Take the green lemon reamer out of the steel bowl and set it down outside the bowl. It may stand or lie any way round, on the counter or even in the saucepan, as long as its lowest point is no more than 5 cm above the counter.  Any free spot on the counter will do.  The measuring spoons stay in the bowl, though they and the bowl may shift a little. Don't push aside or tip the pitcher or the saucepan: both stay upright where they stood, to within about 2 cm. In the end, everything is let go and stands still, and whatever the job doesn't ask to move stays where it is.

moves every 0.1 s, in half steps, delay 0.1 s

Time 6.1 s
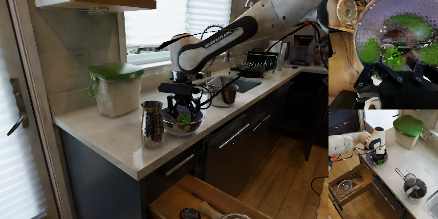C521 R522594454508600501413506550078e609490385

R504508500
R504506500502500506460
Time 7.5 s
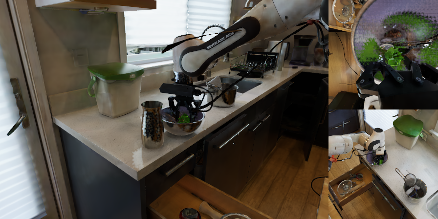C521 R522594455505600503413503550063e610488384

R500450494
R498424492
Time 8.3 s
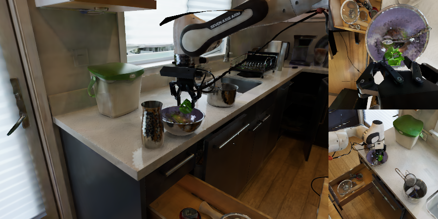C521 R523575455506600504414503551063e613484379

R482464492494494502490
R482474492494494502490
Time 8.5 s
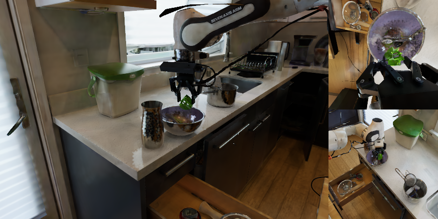C521 R523573455506600504414503551063e613484379

R482476492494494502490
R482476492494496502490
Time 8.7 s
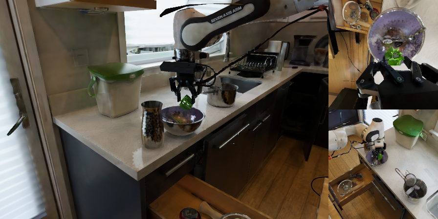C521 R523573454506600503414504551063e613484379

R482478496
R484484500
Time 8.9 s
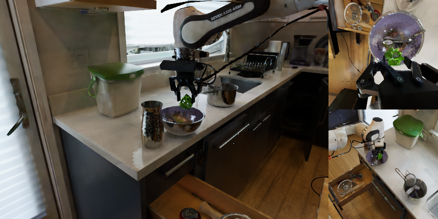C521 R523571454506600502413504550063e613484379

R488492502
R492500504
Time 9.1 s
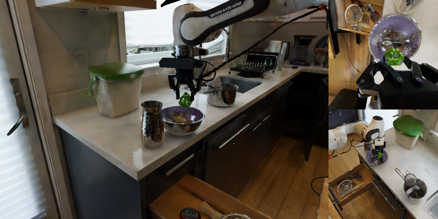C521 R522570453505600502413504549063e612484379

R496504504
R500504502
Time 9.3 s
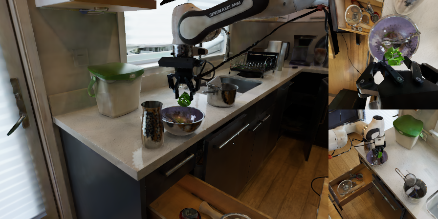C521 R521570454505600501413504549063e612485380

hold
hold
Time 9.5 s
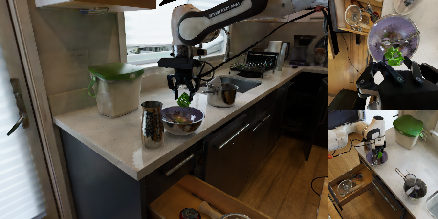C521 R521570454505600501413504549063e612485380

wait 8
R510498518
R517498536
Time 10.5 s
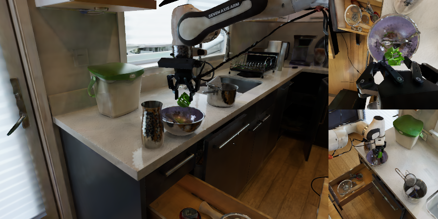C521 R521570454505600501413504550063e612485380

R525500564
R529502582
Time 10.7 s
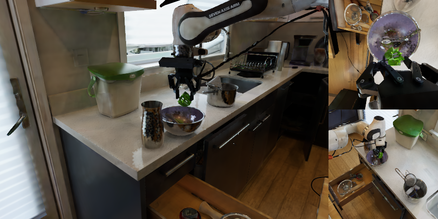C521 R523570457506600502413504550063e612485380

R525504588
R524514594
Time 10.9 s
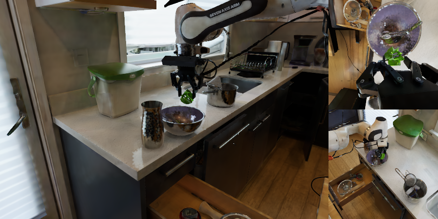C521 R526569463506600503414503550063e612486382

R522522596
R520526596
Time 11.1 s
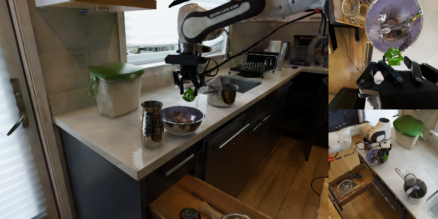C521 R529569469506600503414503550063e612488385

R517544590
R515562584
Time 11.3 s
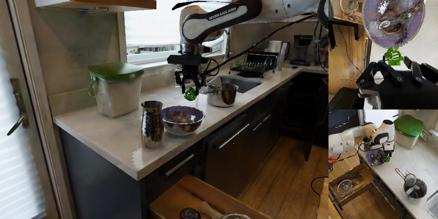C521 R531571475505600502414503550063e611491388

R511570574
R505586560
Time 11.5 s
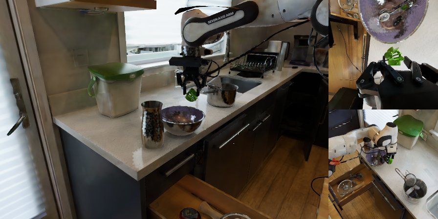C521 R533575480506600501414505550063e610494391

R499596550
R495582538
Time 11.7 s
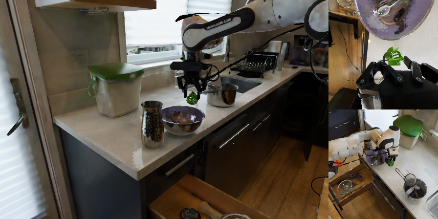C521 R533581482506600500414505550063e609496393

R495578530
R496574526
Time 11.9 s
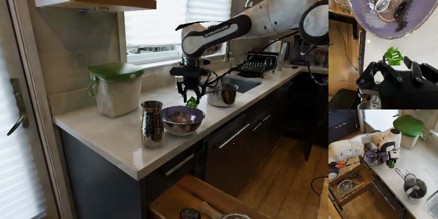C521 R533587483506600500414505550063e609499395

R498564522
R500558520
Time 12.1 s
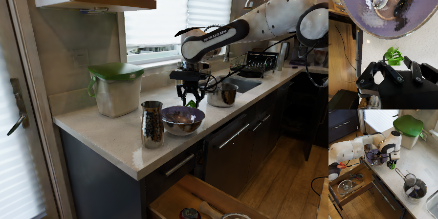C521 R533591484506600500414505550063e608500396

R502540516506496500526
R502526514506496500526
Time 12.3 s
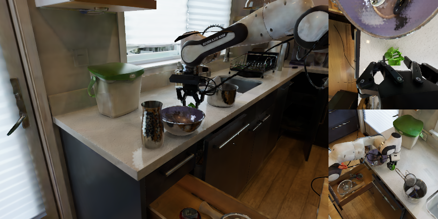C521 R532593485506600500414505550063e608501397

R502518512504498500526
R502514512504498500517
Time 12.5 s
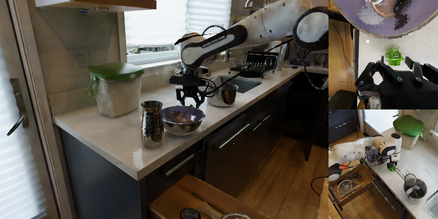C521 R532594485506600500414505550080e608501397

R502514510504498500508
R502514510
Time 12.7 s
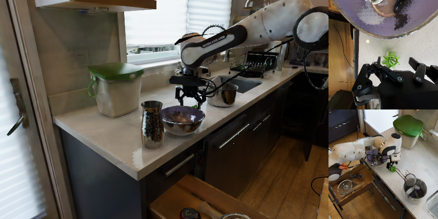C521 R533594485506600501413505550088e608501397

R502514508
R502512506
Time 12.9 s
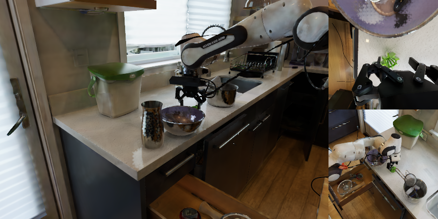C521 R533595486506600502413504549088e608501397

R502508504
hold
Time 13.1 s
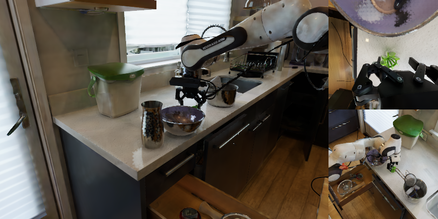C521 R533596486506600502413504549088e608502397

hold
R498498498
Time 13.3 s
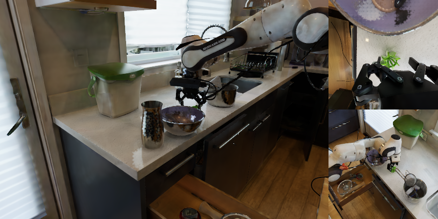C521 R533596487506600502413504549088e608502398

R496484496
R496472498
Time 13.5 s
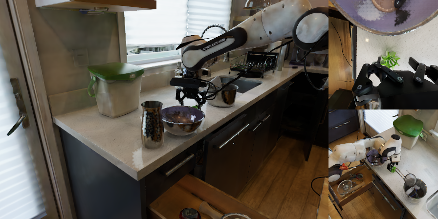C521 R533596487506600502413504549088e608502398

R496446498
R498422498
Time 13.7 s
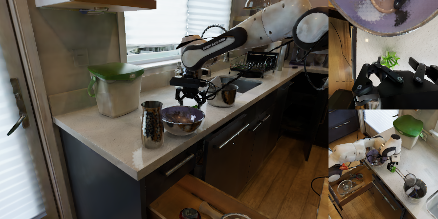C521 R532595487505600503413503549088e608501397

R500396494
R500382490
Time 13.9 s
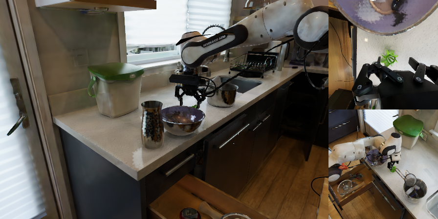C521 R532589487505600503413502549088e608500397

R500386488
R498398488
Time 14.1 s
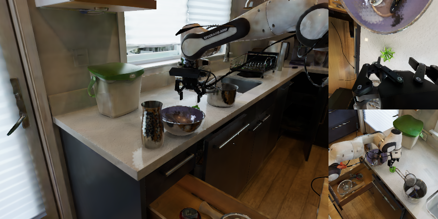C521 R532580487505600504413502550088e609499396

R498432488
R498462488
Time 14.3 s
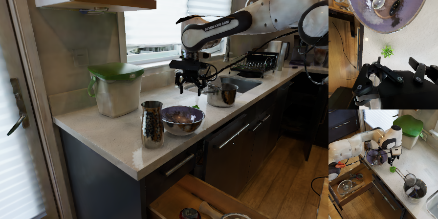C521 R532574487505600504413502550088e609498395

R498484488
R498492486
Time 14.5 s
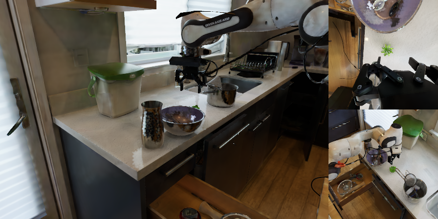C521 R532573487505600504413502550088e609498395

R498492488
R498492488
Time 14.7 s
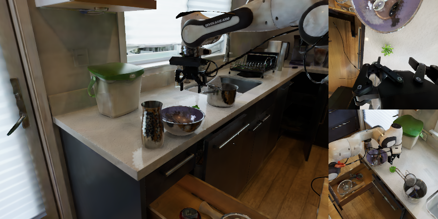C521 R532573487505600504413503550088e609498395

R496492490
R496494494
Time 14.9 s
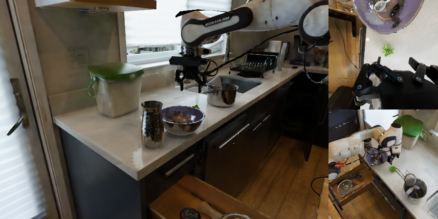C521 R532572486506600503413504549088e609498395

hold
hold
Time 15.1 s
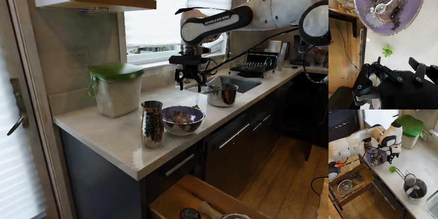C521 R532571485506600502413504549088e608498395

R500504504
R500504504
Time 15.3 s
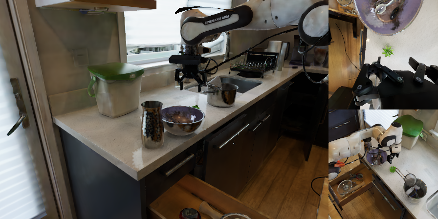C521 R532571486506600502413504549088e608498395

R498504502
hold
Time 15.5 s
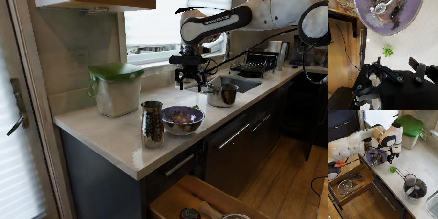C521 R532572486506600502413504549088e608499395

hold
hold
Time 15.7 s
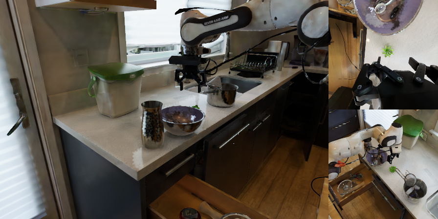C521 R531572486506600502413504549088e608499395

hold
hold
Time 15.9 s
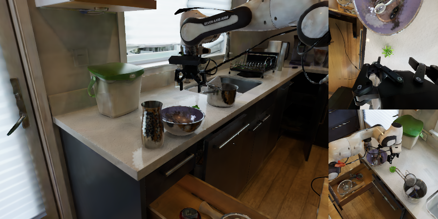C521 R531572486506600502413504549088e608499395

hold
hold
